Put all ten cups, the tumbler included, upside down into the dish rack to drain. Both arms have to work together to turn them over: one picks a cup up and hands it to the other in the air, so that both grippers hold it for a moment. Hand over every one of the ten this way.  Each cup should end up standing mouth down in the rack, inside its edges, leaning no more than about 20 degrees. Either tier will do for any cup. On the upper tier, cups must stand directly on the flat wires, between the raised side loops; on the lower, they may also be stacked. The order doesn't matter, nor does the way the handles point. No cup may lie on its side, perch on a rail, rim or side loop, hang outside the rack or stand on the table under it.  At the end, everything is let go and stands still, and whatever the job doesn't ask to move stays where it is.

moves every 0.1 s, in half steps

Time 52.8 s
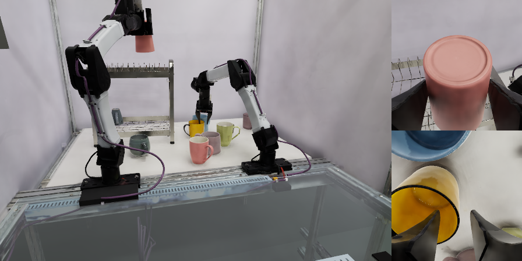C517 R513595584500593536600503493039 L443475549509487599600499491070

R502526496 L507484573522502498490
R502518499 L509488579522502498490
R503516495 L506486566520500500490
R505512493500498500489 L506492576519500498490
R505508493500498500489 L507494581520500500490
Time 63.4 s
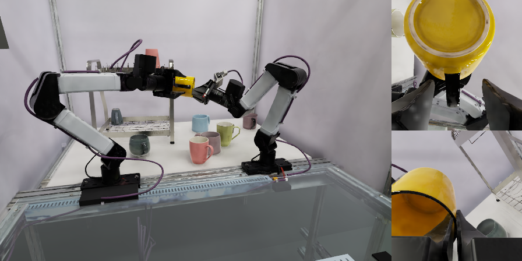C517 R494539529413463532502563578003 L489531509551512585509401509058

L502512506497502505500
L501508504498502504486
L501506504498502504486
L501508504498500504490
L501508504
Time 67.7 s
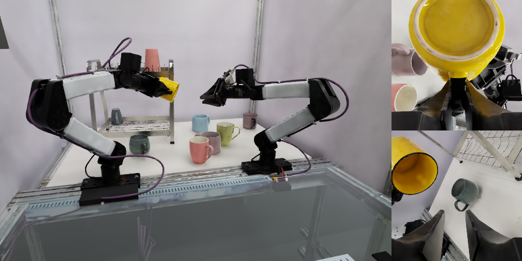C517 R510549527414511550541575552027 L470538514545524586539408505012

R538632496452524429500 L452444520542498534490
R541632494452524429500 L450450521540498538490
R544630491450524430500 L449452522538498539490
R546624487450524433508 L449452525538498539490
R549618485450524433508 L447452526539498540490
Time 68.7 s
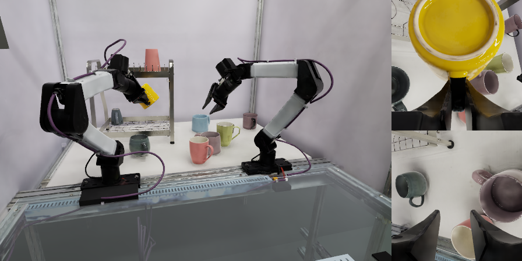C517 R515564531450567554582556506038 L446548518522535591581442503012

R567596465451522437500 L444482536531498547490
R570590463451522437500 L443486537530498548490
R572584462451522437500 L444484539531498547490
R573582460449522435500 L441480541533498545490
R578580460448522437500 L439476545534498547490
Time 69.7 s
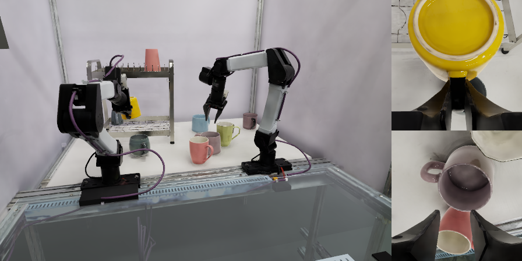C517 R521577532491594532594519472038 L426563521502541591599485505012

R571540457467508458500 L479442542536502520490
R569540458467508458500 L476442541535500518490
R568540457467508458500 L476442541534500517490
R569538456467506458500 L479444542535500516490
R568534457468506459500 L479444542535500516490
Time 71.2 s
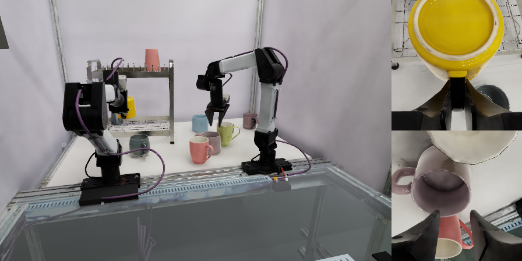C517 R527582530510598517593497462038 L421562525497534594600498504012

R536506472486498485500 L500452520522500503490
R527504479489498489500 L502460516520500502490
R516500488492500493500 L501468512514500502490
R507500492 L499478508511498501490
L498486504
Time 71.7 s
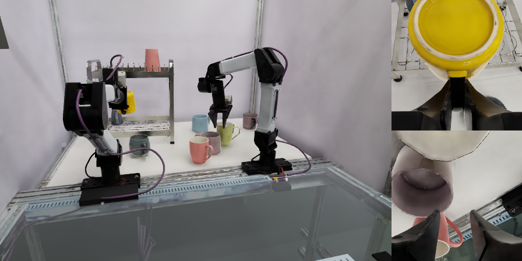C517 R531583527517598511592489463038 L420557527497526597600499503012

L498494501
R496500501
R496500501
R494500502 L500504497
R496500501
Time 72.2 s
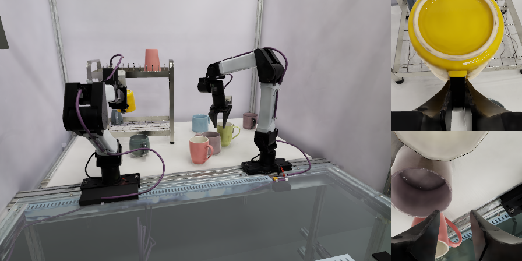C517 R532583526517598511592488463038 L420557527496525597600499504012

R496500501
R496498501
R496498501
R496498501
R496498501
R496498501
R496498501
R497506502 L499494511504502499490
R500514503 L497486525511504501490
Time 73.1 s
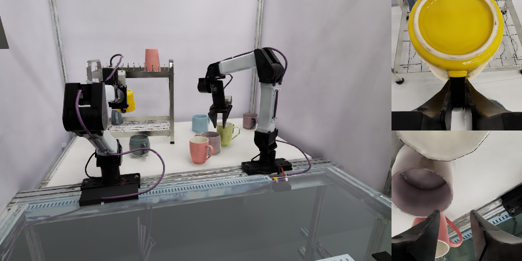C517 R531583527516598511592489463038 L420557527496524597600500504012

R502532503 L489496544517504502490
R507548502 L485504562520504502490
R507556502 L477516571520504502490
R501556504 L471518576519502505490
R497552505 L469514577521502504490
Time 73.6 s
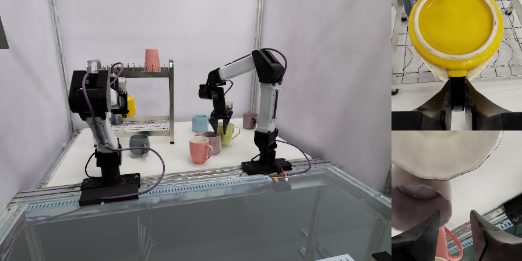C517 R532591526517598511592488463038 L417566537497524597600498504012

R497548505 L471504576525502506490
R497538505 L474492584525502506490
R498528504 L475492588522502506490
R498518504 L482482568519502505490
R500512500501498502489 L484474574519502505490
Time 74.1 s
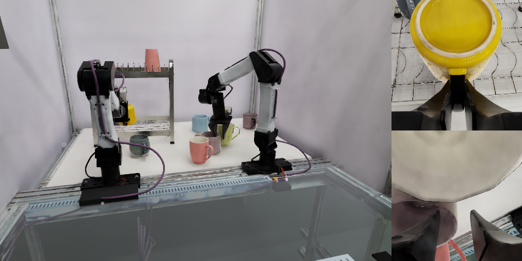C517 R531596527516598512592490463037 L414578549497525597600498504012

R502508499500498500489 L484462584522502506490
R505508496499500498491 L486452580525502506490
R505506496 L487468584517500505490
R505504496 L487482581511500504490
R505504496 L483480595510500503490
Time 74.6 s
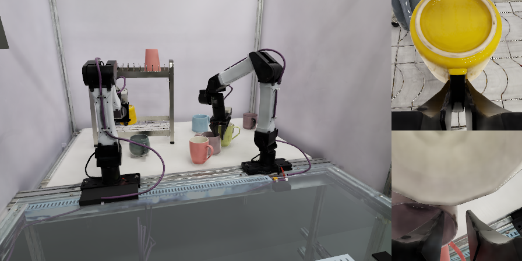C517 R532597527516598512592490463028 L412581561496524597600498504012

R503502498 L485482598508500504490
R502502499500500500471 L486480595507500502490
R502502499500500500471 L487474594508500504490
R500500500500500500482 L487474594507500502490
L488484588
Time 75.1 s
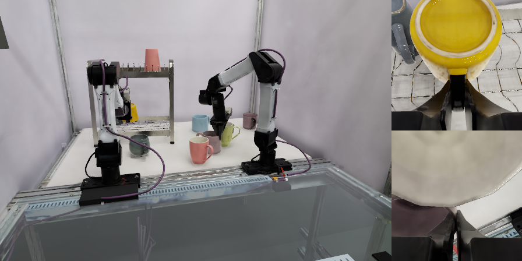C517 R532597527516598511592490463003 L409582577497523597600499504012

L491488563
L494498553497500502490
L496502547494500502490
L497498548494500502490
L498502542488500501490
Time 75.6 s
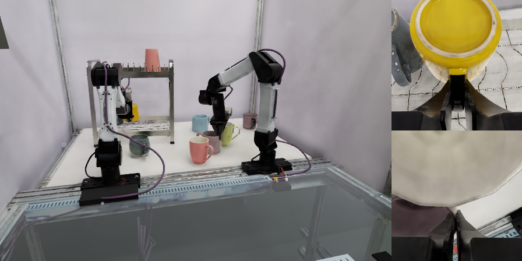C517 R532597527516598511592490463003 L409584586497526596600499504012

L496508531484500502490
L497508525483500501490
L495506519486500501490
L493510513481500502490
L490510510474500503490
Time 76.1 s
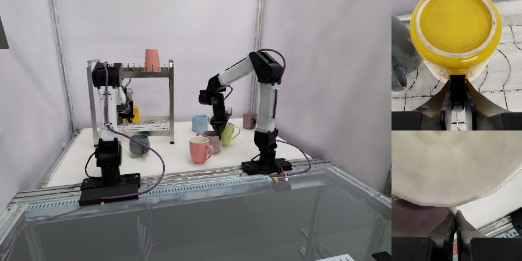C517 R532597527516598511592490463003 L409587588497536593600498504012

L490508510474500503490
L488506507476500501490
L488510501478502502490
L490512500481502502490
L491508502487502503490
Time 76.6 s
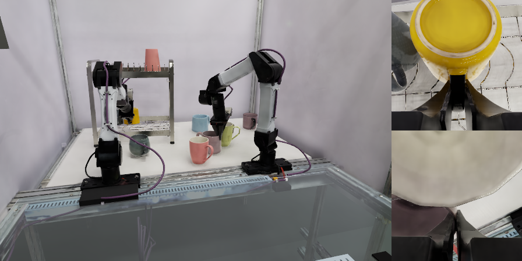C517 R532597527516598511592490463003 L409589589497547588600498504012

L494500505494502502490
L494496505
L492496506
L495496507
L498496504
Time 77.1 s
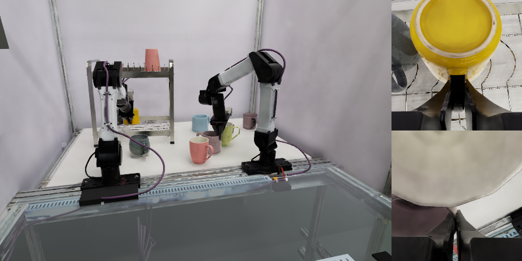C517 R532597527516598511592490463003 L408589589497548588600499504012

hold
hold
hold
R497488502504500502497 L501512494494500499517
R490478503508498507497 L501528489489500496517
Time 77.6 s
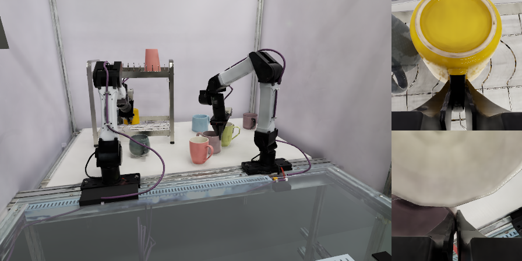C517 R532597527516598511592490463003 L408588590497548588600499503019

R482452504513496513497 L502540483485500497516
R474426505519496521497 L503558472479500496500
R467406506527492527497 L503556462481500495500
R459396506530488532497 L504548453483500495500
R460408514533488535497 L505540425488498497500
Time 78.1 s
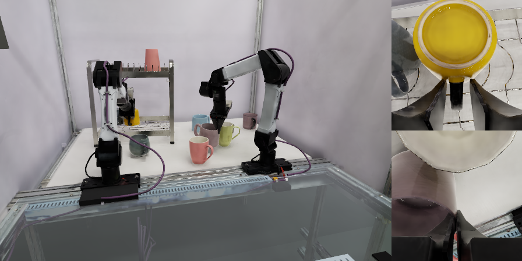C517 R529588527507597521594501466003 L409588590498548588600499503028

R463422521533486535497 L508534397490498497500
R464436528534486534497 L509518379496498498500
R460442534537484537497 L507496385
R461454531533484532497 L506494407
R459454532533484532497 L507510405
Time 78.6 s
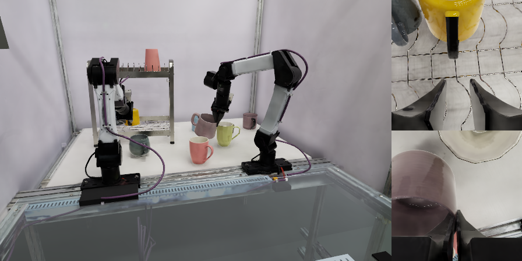C517 R527580529492593535595518473003 L410587573498546589600499503028

R456452535534484534497 L511528397
R454450536536484536497 L512540392490500497500
R453442537538484539497 L512530389492498496500
R450434540539484540497 L510516390495498497500
R450434540536486540497 L509516401493498498500
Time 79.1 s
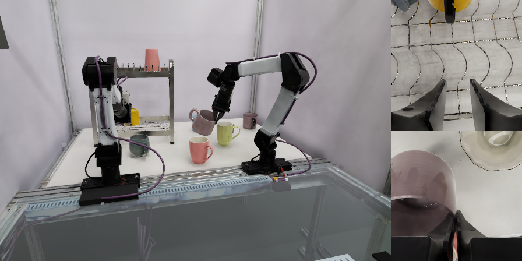C517 R525577532480587545594530483003 L412585557498544590600499503028

R447432539538484542497 L512512399492498496500
R446430538539484543497 L513518396486498495500
R448432534536484540497 L514536395479498493500
R445424533539482543497 L524534395473496485500
R441416531541480546497 L534534397469496476500
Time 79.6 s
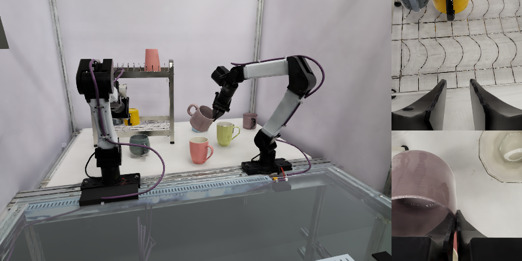C517 R523575534469578554591540494003 L414574545497537593600499503028

R444420529537482544497 L531550413466496476500
R443414527539482546497 L545548419460494465500
R441408528541480549497 L559544426453494456500
R444414526537484544497 L551546439456494461500
R443408524540482548497 L560518440459492458500
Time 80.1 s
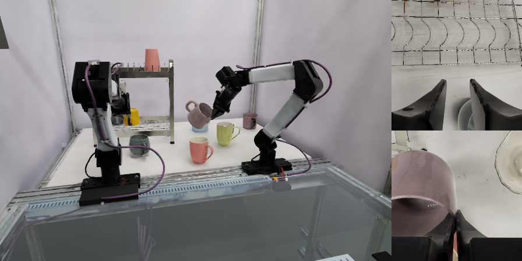C517 R521572535458568560587549505003 L420570537502546589599485506028

R439402523544480549497 L565512437457492455500
R442406520539480546497 L554522442459492461500
R441400516540480548497 L557512440459492458500
R440392514544478549497 L561514435457490455500
R443398514540482548497 L553520441460492462500
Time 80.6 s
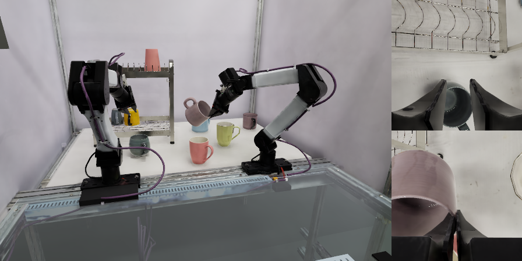C517 R518571536448557564582555516003 L429563532510554583594466510028

R445396510543480548497 L558508442461492460500
R441390508545478551497 L560504437459492458500
R445394508540480548497 L550512443462494464500
R443388502542478551497 L556504441460494462517
R439380497545476551497 L559504439457492458517
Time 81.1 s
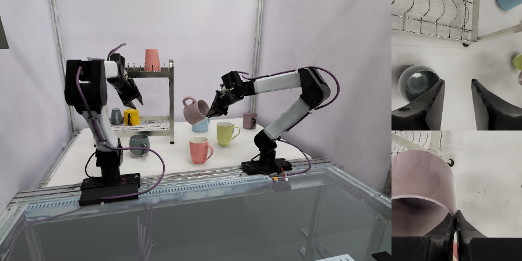C517 R516570536441547566576559526003 L437556527520558579585450515038

R442384497544478549497 L552510444459492464513
R440382491545474551497 L557504443459492461512
R439378490546474553497 L558504442457492458511
R444380490542476551497 L550512448459492464508
R443374486546476553497 L553502448459492461500
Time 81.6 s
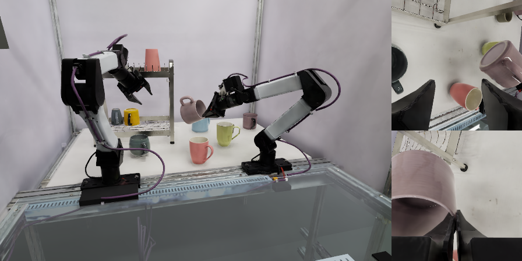C517 R511569535433535565569562538003 L447547522531560574573435522056

R441368483549474556497 L558500447455492459500
R448372485545476554497 L549508452458494466500
R445372482545474554497 L555500450458494462500
R444370480548474554497 L556498448455494459500
R450374481544476552497 L547506453458494466500
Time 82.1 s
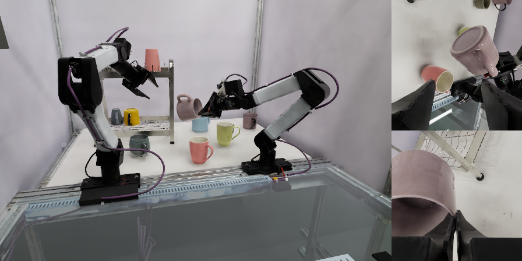C517 R506567534425521563559563550003 L456539517542559569558424529056

R449374474545476551497 L551498455457494465500
R452370474545476554497 L549500456457494465500
R453368473545476554497 L548502457457494468500
R461372472542478551497 L542504459459494471500
R467372475540480550497 L536510464462494474500
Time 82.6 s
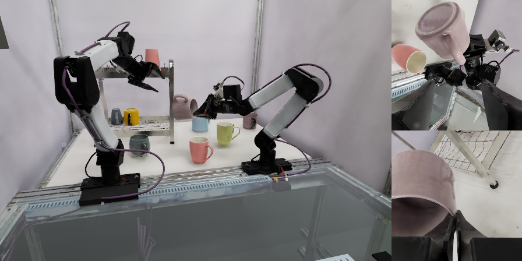C517 R500566533419509558550562560003 L465532512553556564543418537056

R472370474538482549497 L531514468463494478500
R475376474537482547497 L526518472466494483500
R479382473535482544497 L520518474469496486500
R482386474531484542497 L516522478471496489500
R483388475529484541497 L514522479473496491500
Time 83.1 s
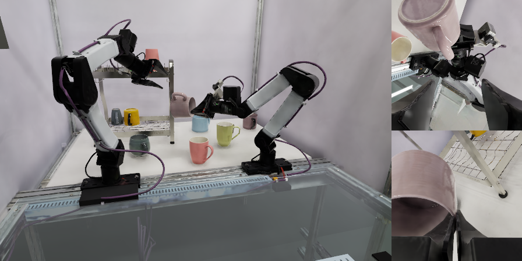C517 R498563532417501556545561565003 L469528510557554561534416543056

R485388474529484541497 L516524478473498491500
R485392474528484539497 L516522478473498491500
R486396473527486537497 L511524479474498493500
R487396474527486537497 L508528481476498496500
R490398475526486536497 L505532483478498497500
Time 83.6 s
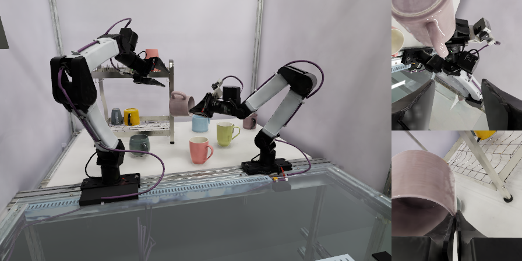C517 R496562532416497554542560568003 L471526509560553560529416545056

R493400478524488534497 L503534485479498499500
R493400478524488534497 L503534485480500500500
R494400479524488534497 L502534483480500500500
R495402481523490533497 L502534486481500502500
R496410482519492531497 L501530489484500502500
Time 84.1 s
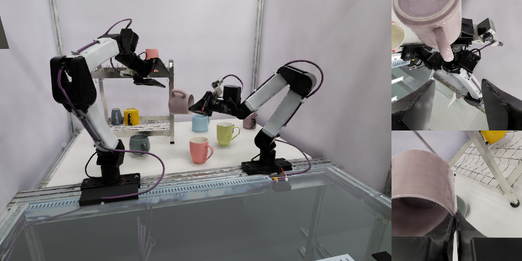C517 R495559530414492551537560571003 L472528508560555557528418549056

R500422487517496528497 L499526493488500501500
R502432493514498524497 L499522498491500502500
R503446500512500519497 L498514501
R502462503508502514497 L500504503
R502476506505502509497 L498500504
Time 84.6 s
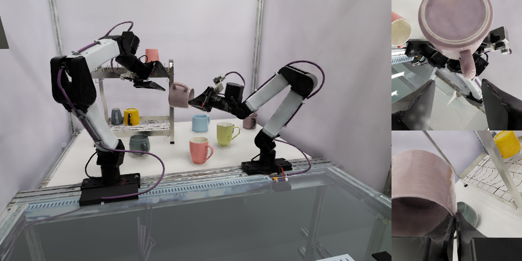C517 R495551528414481548529558576003 L472531506560559554529421553056

R502486506 L499500506
R502494506 L500500503
R501500507 L501498502
R499504506
R498504504
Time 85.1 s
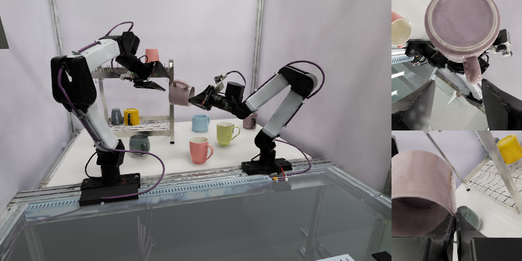C517 R495549528415478547527557577003 L472531507560559554529421554056

R498504501
R498506501
R498508501
R498508501
R498510501
R498508501
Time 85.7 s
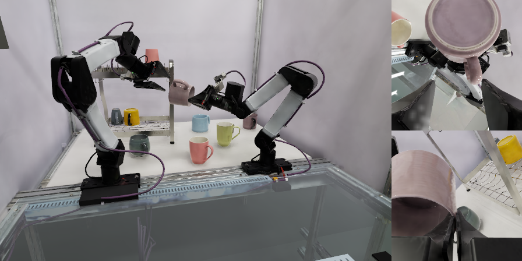C517 R495549528415478547528558577003 L472531507560559554529421554056

R498506501
R498506501
hold
hold
hold
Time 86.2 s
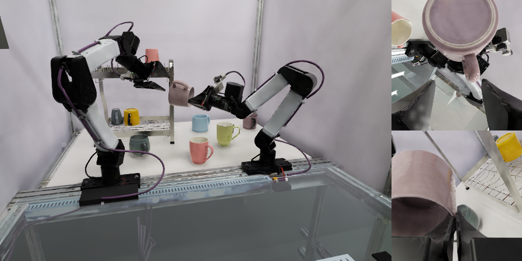C517 R495550528414479547528558576003 L472531507560559554529421554056

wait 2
L505494509497494500500
L508488514493488501500
L524488521481484505500
L537486522472482507500
L544498517469484509500
L537514512467486510500
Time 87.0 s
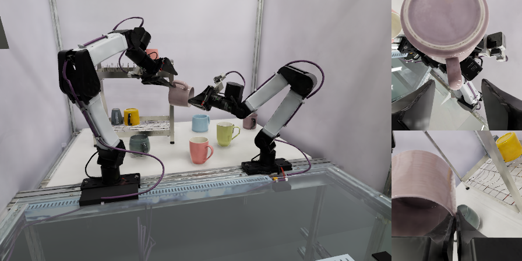C517 R495550528414479547528558576003 L480529511557565549528428563056

L518520504475488510500
L508518504483490508500
L504518505492494506500
L507514505495496504500
L511516507
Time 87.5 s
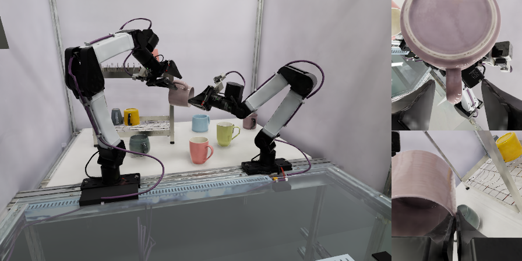C517 R495550528414479547528558576003 L483532512554571545528434569056

L506514508
L505516506
L502520503498498504500
L503524500497500505500
L500522497497500505500
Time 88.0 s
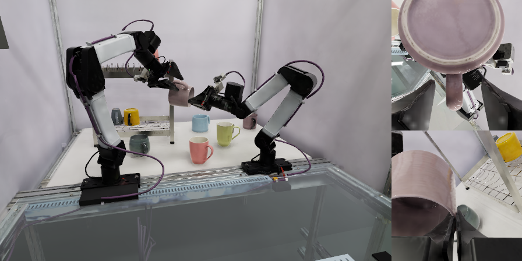C517 R495550528414479547528558576003 L485533513554571545528434570056

L499518498497500505500
L497516500497498505488
L499516498497498505488
L499514498497498505490
L499514498
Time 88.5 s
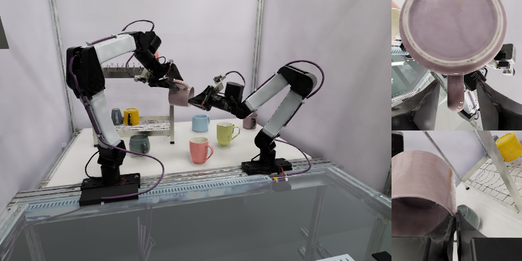C517 R495550528414479547528558576003 L485534512554571544529435570044

L497514500
L496512498
L495508497497500502486
L493500495498500501486
L495500494498500501460
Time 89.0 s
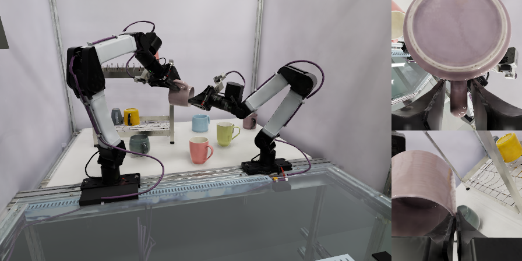C517 R495550528415479547528558576003 L484535513553573544529436571025

L495500494498500501469
L496498495500500500480
L496498495500500500484
L496498495500500500484
L496498495498500501484
L496498495
L496498495
L496498495
L496498495
L496498495
L496498495
L496498495
L496498495
L498498497
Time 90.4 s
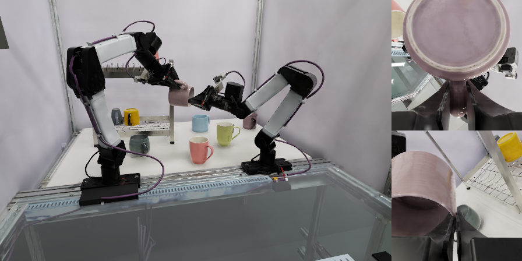C517 R495550528414479547527558577003 L484535512553573544529436571016

L498500497
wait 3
R498518497497498492497 L509484505508502494490
R490534490495494487497 L520466512515506486490
R485548484492490481525 L529450521521508481490
R481564479491488476525 L539434528527508473490
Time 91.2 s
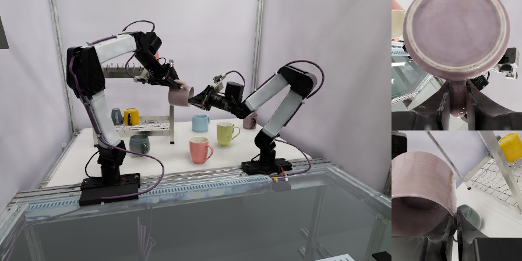C517 R494549528414478546526558577015 L484535512552573543530437571016

R497566477491488476522 L532434528527508473490
R515578473490488475500 L526432533529508475490
R543584464488490471500 L511432537529508475490
R566596458485492468500 L501432540530508477490
R556604464483492465500 L498434540530508479490
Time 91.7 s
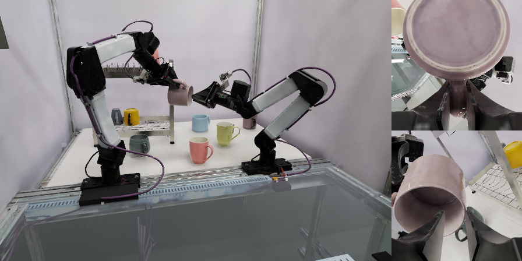C517 R502544524415471544523556580027 L482534513554572543528436572016

R535622467475494451500 L490440539534508488490
R512642467465494439500 L482444535538510496490
R499652476462494436500 L489444531536510494490
R490640475463498433500 L477452536541506506490
R483634475462502428500 L470460536546506517490
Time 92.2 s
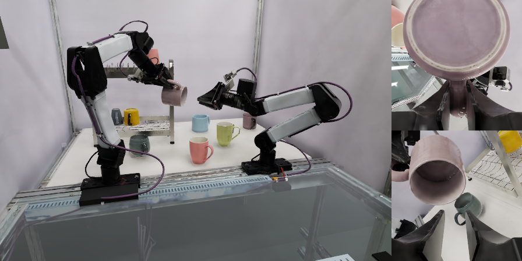C517 R506548520412485546529559575027 L476535515550574545533436569016

R481634472458504421500 L455466540552504528490
R486638473459508415500 L440468547557500534490
R494644477459512412500 L434468549561500539490
R503646475459512412500 L431472549562498540490
R512640473461514414500 L429486548557498544490
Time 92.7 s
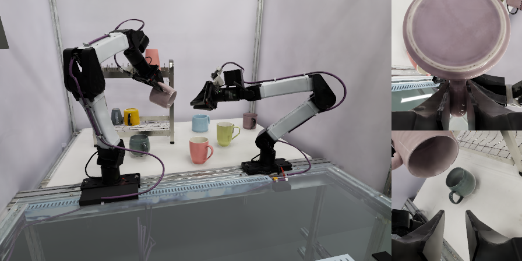C517 R498553516414517549548561563027 L464538516532577556551436558016

R520632474462514416500 L425496551554496546490
R525622470461514418505 L424494559555496548490
R531618468463514420505 L424488565557496550490
R536614464464512422510 L422484566558496548490
R540612461464512419507 L421480567559496550490
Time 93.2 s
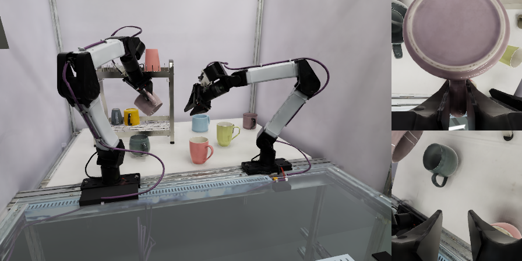C517 R493560514428550548569554547035 L450547515509577564570450551016

R546606459465512420507 L421480567559496550490
R549598459465510420500 L419478569561496551490
R556598458465510420500 L419474569561496551490
R561594457464510419500 L417472570561496551490
R563590453464510419500 L417468570562496553490
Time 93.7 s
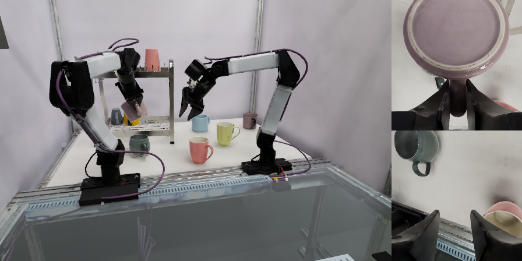C517 R489566511448573543585541533039 L435556516488568572585469543016

R566586448461508418500 L416464571564498552490
R569582446460506420500 L419462571564498552490
R575576444461506424500 L425452569563498547490
R580568447466504430500 L441440567559498540490
R585560449469502435500 L451430567557498534490
